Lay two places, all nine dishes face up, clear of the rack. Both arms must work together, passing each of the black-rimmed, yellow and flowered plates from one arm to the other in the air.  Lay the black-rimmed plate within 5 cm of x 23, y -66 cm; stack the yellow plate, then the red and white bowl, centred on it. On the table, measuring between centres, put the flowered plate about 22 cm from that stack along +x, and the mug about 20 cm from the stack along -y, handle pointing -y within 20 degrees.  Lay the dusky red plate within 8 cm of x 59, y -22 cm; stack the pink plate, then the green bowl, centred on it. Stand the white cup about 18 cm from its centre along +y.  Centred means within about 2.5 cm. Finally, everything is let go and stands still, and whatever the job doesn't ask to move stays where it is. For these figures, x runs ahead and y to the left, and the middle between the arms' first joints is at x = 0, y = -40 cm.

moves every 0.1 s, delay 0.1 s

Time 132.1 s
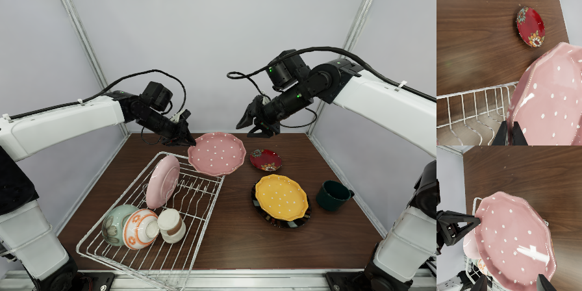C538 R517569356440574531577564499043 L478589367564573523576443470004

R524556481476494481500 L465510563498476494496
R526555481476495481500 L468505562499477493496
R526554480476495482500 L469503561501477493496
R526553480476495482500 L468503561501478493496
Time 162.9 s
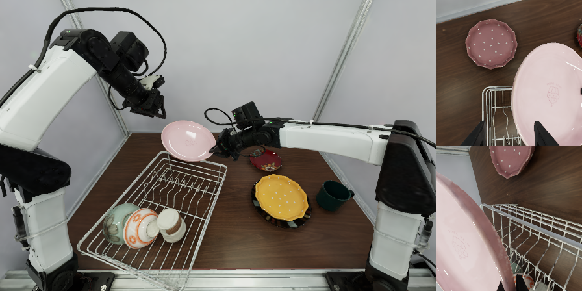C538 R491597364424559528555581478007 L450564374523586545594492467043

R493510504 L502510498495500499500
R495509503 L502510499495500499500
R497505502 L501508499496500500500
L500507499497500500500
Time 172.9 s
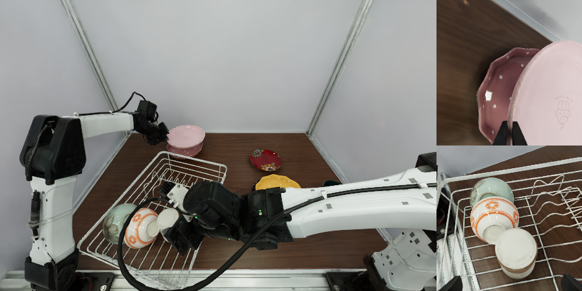C538 R471601305425557533545507589087 L436619415522578559584454529004

R507543502502502489500 L494520504498497499497
R507543502501502489500 L495519504498497499497
R507543502501502489500 L495519503498498499497
R507540501500502490500 L495517503
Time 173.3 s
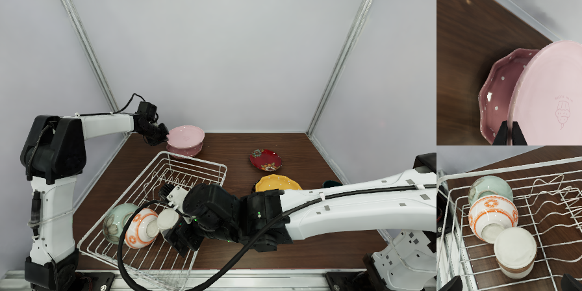C538 R471605305427559534545504589087 L435622416521578559583454531004

R505528500500501493500 L497511501
R503510499 L499504500
R500497500
R500495500 L502498500
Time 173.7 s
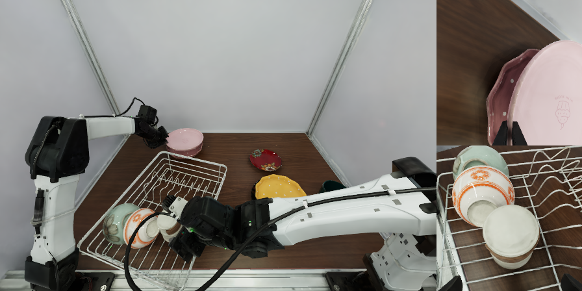C538 R473614305432564535546500589087 L433625416520578559583454533004

R500495500 L502498499
R500495500 L501499499
R500495500
R500496500
R500496500
R500496500
R499496500
R500496500
R492494505501500500500
R485492511501500498500
R479498515
R474511517
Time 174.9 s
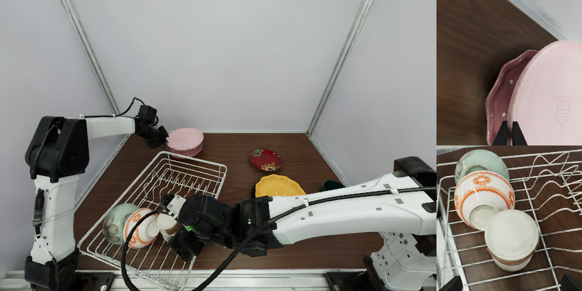C538 R469608306430562535546501589087 L433625417520578559583454532004

R480531516500500495500
R483540517499500494500
R484532515499500496500
R482520514
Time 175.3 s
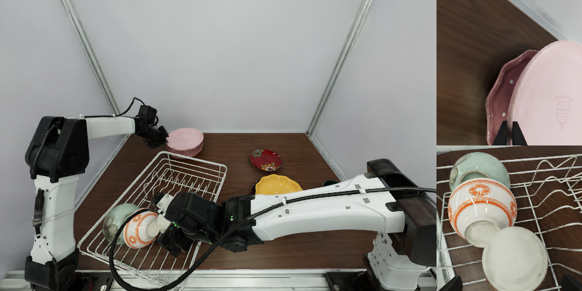C538 R465616308433565536546498589087 L433625417520578559583454532004

R482512513
R483511512
R487511510500500501489
R491510509500500501489
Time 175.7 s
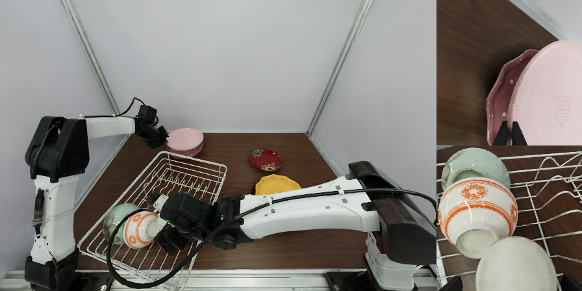C538 R461619310433565536546498589084 L433625416520578559583454533004

R493508508500500501492
R493506508
R493507508
R494507508
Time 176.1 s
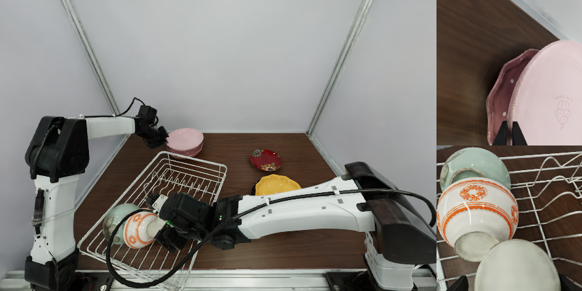C538 R461619310433565536546498589076 L433625416520579559583454533004

R495507507500500500460
R497505504500500500460
R497501501500500501460
R499501499499500500460
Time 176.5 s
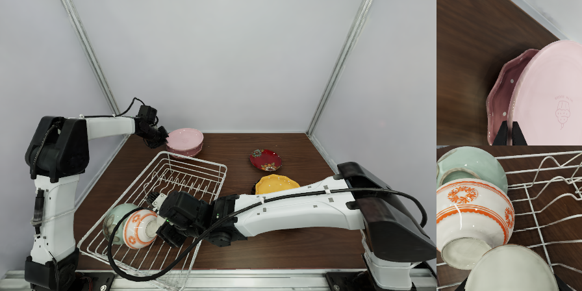C538 R460620312433565536546498589064 L433625416520579559583454533004

R499501499499500500460
R499495499 L500506501503500500497
R499488499 L499515501504499500497
R501474499 L499519502505499501497
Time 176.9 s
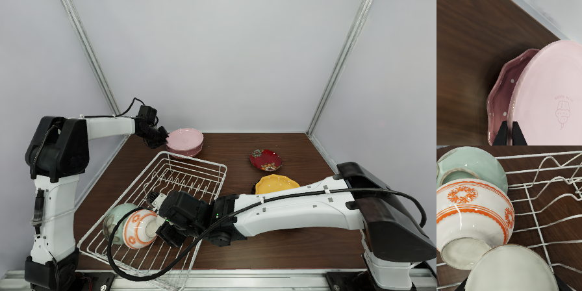C538 R460620312433565536546498589064 L433626416520579558583454533004

R502459499 L499514505507499501497
R502453498 L499505511509499500497
R503443503500501504490 L500504511510500500497
R505435508499503506490 L500506510509500500497
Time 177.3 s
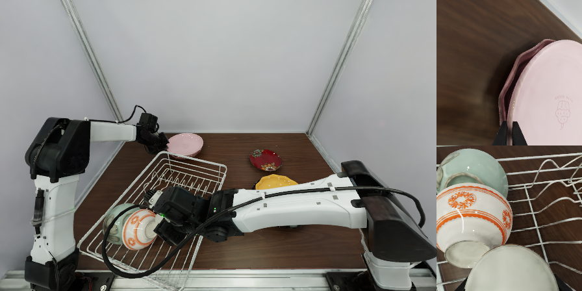C538 R460617312436568535546497589064 L433632414520578559583454532004

R505439508500503507490 L499504509507500501497
R507439519498506509490 L499504508506500501497
R510442527497509510490 L499506507505500502497
R513444535495511511490 L499509506505500502497
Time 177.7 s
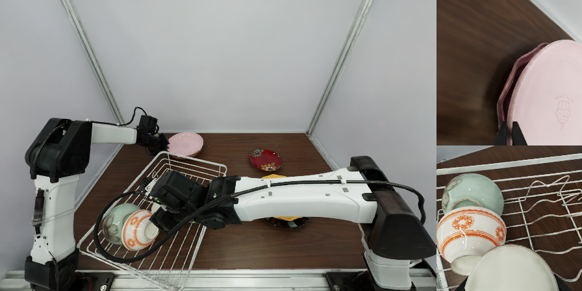C538 R459607317435567536548500588064 L433633416521575563582452530004

R515447542494514512490 L499508505504500502514
R515452542493514513490 L499507505503500502508
R514455541493514513490 L500507504502500502507
R511462526494510511490 L499509502
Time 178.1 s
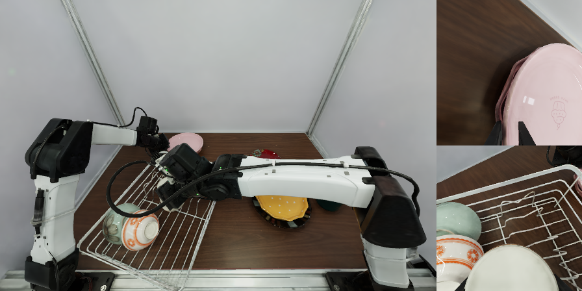C538 R461600330435564541558507581064 L433633417520573566582451529013

R511464526494510511490 L500509501500500502508
R512469528494511511490 L500509501500500502508
R513469535493512512490 L500509501499500502506
R512472530495511511490 L500511499
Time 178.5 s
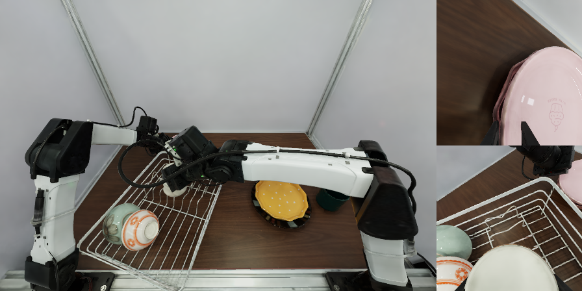C538 R463595340434561544565516575064 L433632418520571567582450528019

R513474532495511511490 L499506494
R512479531494510511490 L499499490
R512477535494511513490 L498492486
R509478529495509511490 L499491486
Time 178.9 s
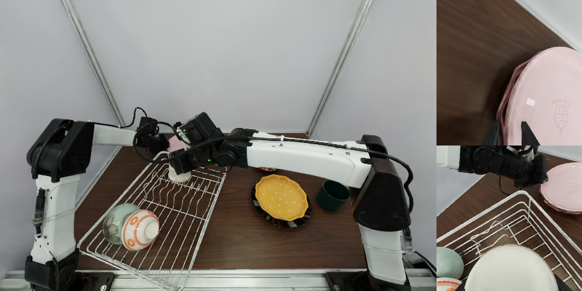C538 R467591350435559548570524567064 L432634417519572567583452529020

R510479532495510512490 L500482484500500499500
R510481532495510512490 L501467486502499498500
R512481536494511514490 L500458483504498498500
R509482529496509512490 L500461489504498497500
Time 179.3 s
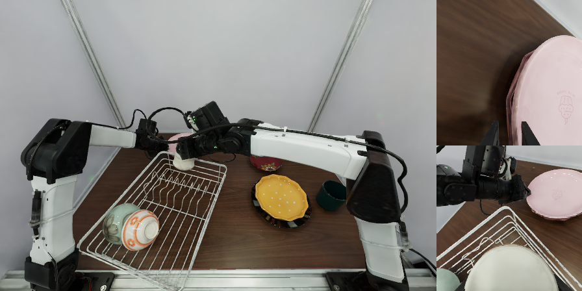C538 R470588361435556551574533558064 L432634413518573566583453529020

R511480531496509513490 L502458489505496496500
R511478532496509514490 L503456490505494495500
R513476536495510516490 L505453487506492494500
R510477529496508514490 L504458490505493495500
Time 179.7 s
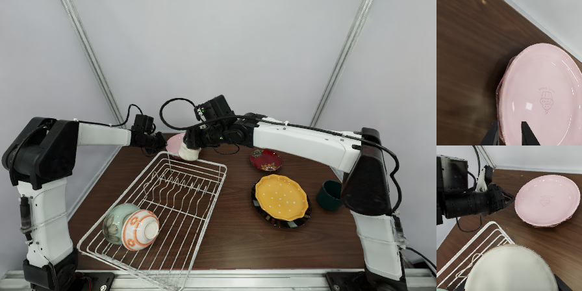C538 R475587371436554555577541549064 L432625411518570569582450529020

R513478531496509515490 L504455490506492494540
R513478531495509516490 L504455490507491493540
R513478533495509518490 L505455487507491492540
R517477539494509520490 L508449486509490490534
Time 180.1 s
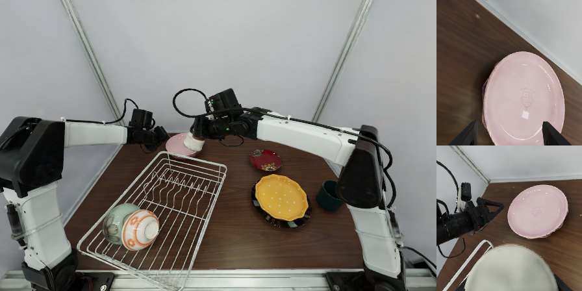C538 R480584382436550558576551539064 L434615409516565574578446530061

R520477541494509521490 L510444487511489489528
R517477535495508520490 L508448489511489489513
R515477533494507523490 L511448488512488488500
R514477532493505525490 L512447487512487486500
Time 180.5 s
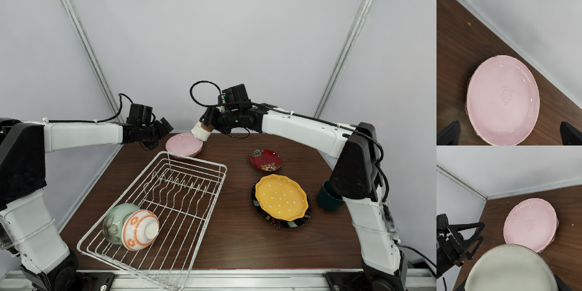C538 R488583396436545562571566526064 L439602406515557581571437531092

R508478523495503522490 L509457489510489488500
R508480523494502523490 L513455489511489486500
R508481522493501525490 L515456488512488484500
R504483519491498528490 L523458485512487482500
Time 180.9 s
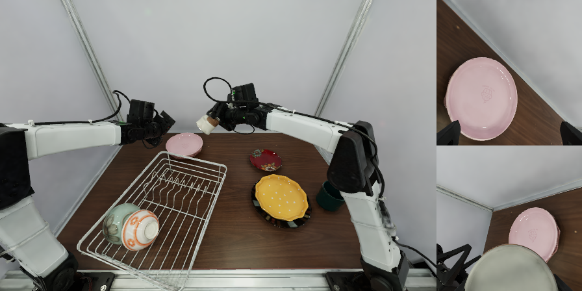C538 R492582405432538562559579517064 L444593403513548587562428531092

R504487518490496529490 L530458484513487480500
R502493511489494528490 L534462484512487479500
R498497504488491527490 L534469485511486478500
R495499497490491521490 L523476489509488481500
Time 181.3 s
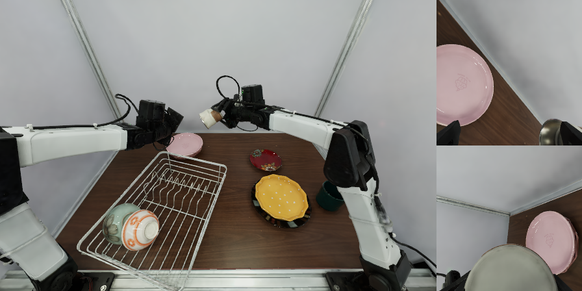C538 R495582411424528559541591510064 L455587399513539591550418528092

R492500492490490520490 L524482489508488482500
R493501489490489519490 L525489490507489482500
R495500489492490517490 L524495491506490485500
R497503489491489516490 L531501488505491485500
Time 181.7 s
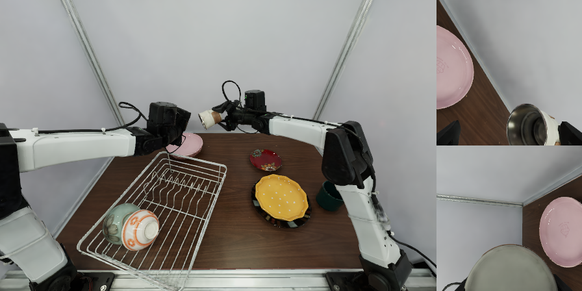C538 R493584410415519549523597501064 L467582394511529595534409524092

R499505488490488516490 L531502488505491485500
R499505487491488515490 L526500489504491485500
R499507484490487514490 L527499488505492485500
R499506482490487513490 L523496490505493485500
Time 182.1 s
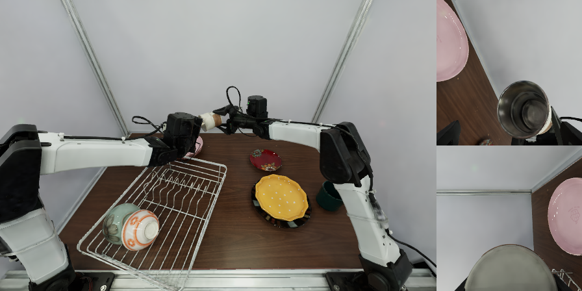C538 R493588409409513540511599494064 L478586389510527596524406524092

R499505482491487511490 L521493491505493486500
R500502484493490509490 L517492493504494488500
R501502485494491508490 L514491494504494489500
R502503485494492507490 L511491496503495490500
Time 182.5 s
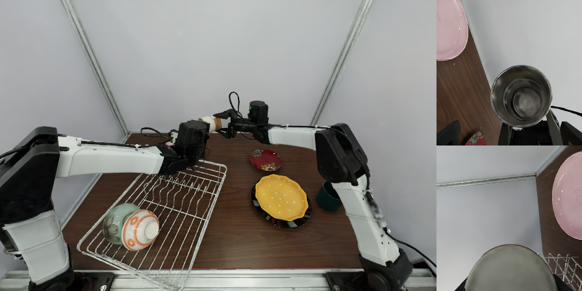C538 R493590405405507531503599487064 L484588386509523597516404521092

R503503486494492506490 L510492496503496491500
R503504488494493505490 L509493497502497493500
R503505489495494504490 L508494497502497493500
R503505490495495503490 L508494497502497494500
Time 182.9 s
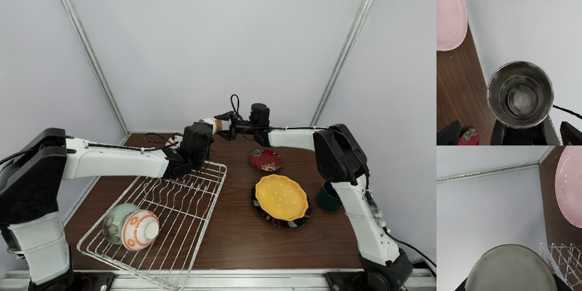C538 R493590403403504524500598483064 L487588384508521597511403520092

R503506490495495503490 L508494497502497494500
R503506490495495503490 L509494496502497494500
R503505492496496502490 L506493498502498495500
R503504494496497501490 L504492500501498496500
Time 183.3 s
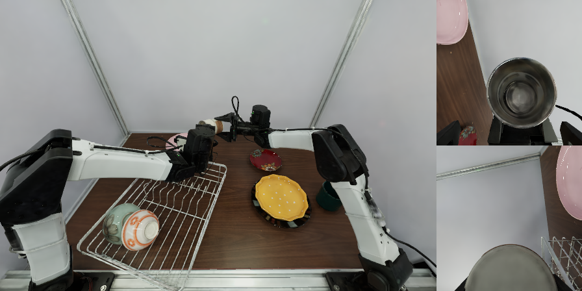C538 R493591401402502520498598480064 L489589382507520598508402519092

R502503495497498501490 L501492502501498496500
R502502496 L501492502501498497500
R502502496 L501494502501499497500
R502503497 L501494502
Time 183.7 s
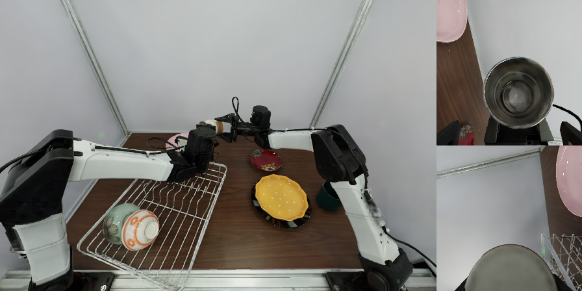C538 R494591400402502519498598479064 L489588382507519598507402519092

R502502497 L501495501
R502501498 L500496501
R501498499
R500496499
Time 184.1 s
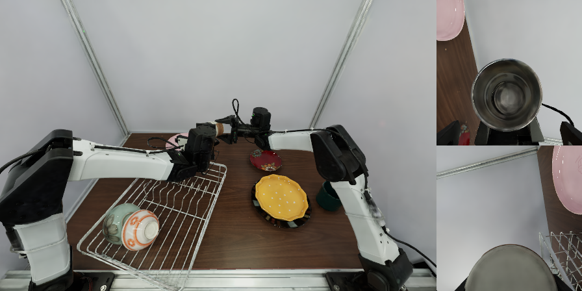C538 R494593400402502519498597477064 L490587383507518598504402518092

R500495500
R500495500
R500495500
R500495500 L496501503498498502500
R500495500 L492503506497496503500
R500495500 L492505515497496503500
R500496500 L493510521497497504500
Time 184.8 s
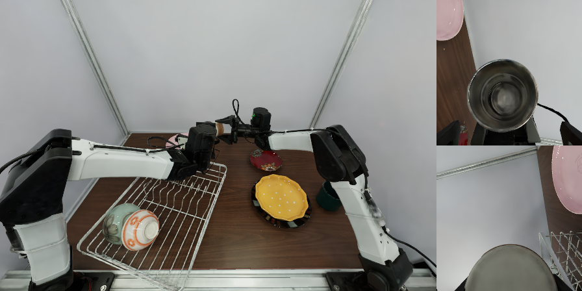C538 R494593400402502519498597477064 L490585383506518598503402518092

R500496500 L494514522496498504500
R500496500 L496515521496499504500
R500496499 L499512517497501503500
R500496499 L501509514498502502500
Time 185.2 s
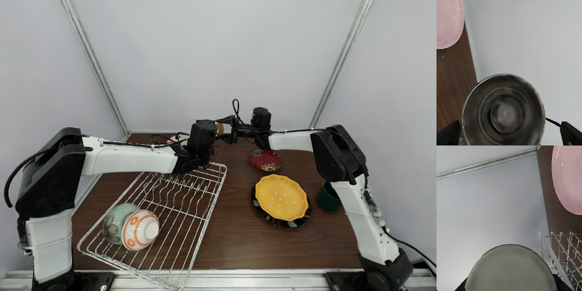C538 R494593400402502519498597477064 L488587389502519598504402519092

R500496499 L501509512498502502500
R499496499 L501507512498502502500
R499496499 L502505511498502502500
R499496499 L501505511498502502500
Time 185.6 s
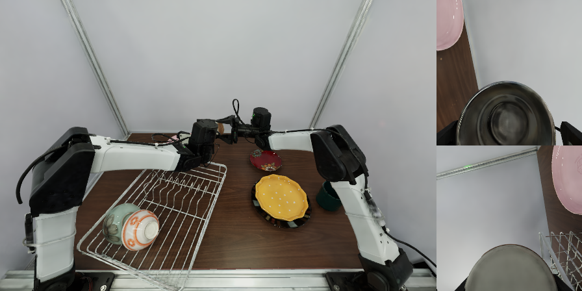C538 R494593400402502519498597477064 L488589393501520598503402520092

R500496499 L501507510498502503500
R500496499 L500508507498503503477
R500496499 L500507505498503503477
R499497499 L500505503498502503485
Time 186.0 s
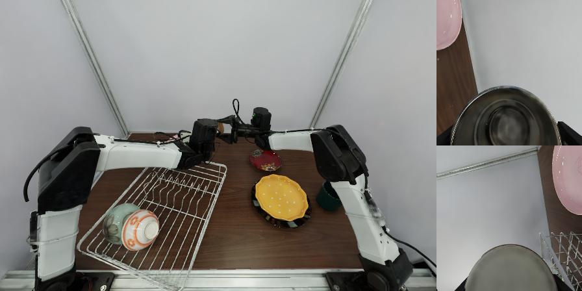C538 R494593400402502519497597477064 L489590395501520598504402520076

R499498498 L499501503499502502494
R499498498 L499501503499502502494
R499499499 L499501503499502502494
R499499498 L499501503499502502460
R499498498 L499501502
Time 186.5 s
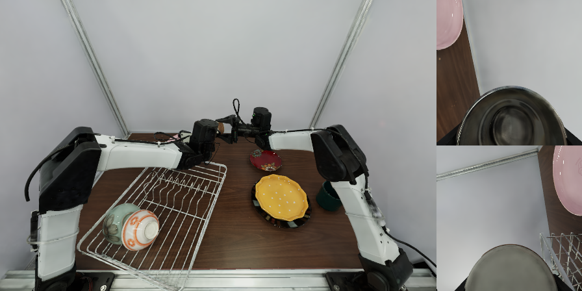C538 R494593400402502520497597477064 L489590395502521598504402521076

R499498498
R499498497
R500498497
R500498497
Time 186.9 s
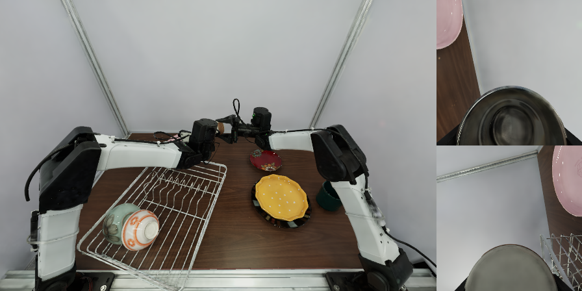C538 R495593401402502521497597477064 L489590396503521598504402521076

R500498498
R500499498
R499499497 L499502500
R499499498 L498502500
R499499498 L499502500
R500499498 L498502500
R500499498 L498502500
R499499498 L498502500
R499499498 L498502500
L498502500
L498502500
L498502499
R500499498500499500527 L498502500
R500500498500499500527 L498502500
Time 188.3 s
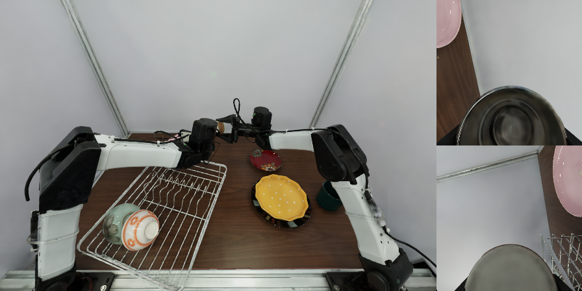C538 R495593401402502520497597477065 L489590396504521598504402521076

R500500498500499500526 L498502499
R501502507500505500500 L502496499502499495490
R501505512500507500500 L506494497502499492490
R501505513500508500500 L506494497503499491490
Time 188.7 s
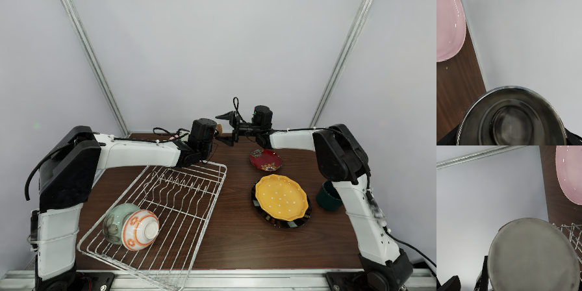C538 R495591397401502513499597477090 L487592397502524597513404523076

R501506511500507500500 L504494498503499491490
R510505509500507500500 L505494498503499492490
R519505505500506500500 L504495498502500494490
R530506496500505499500 L504495498502500496490
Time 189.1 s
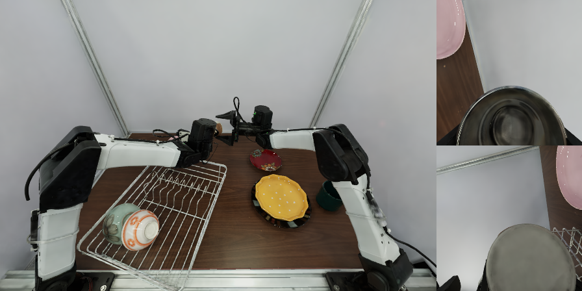C538 R495591399401501517497597478090 L487591397502522597508403522076

R539506489500506499500 L503497499
R543504481502510498500 L501498500
R541503475504513498500
R530504476505512498500
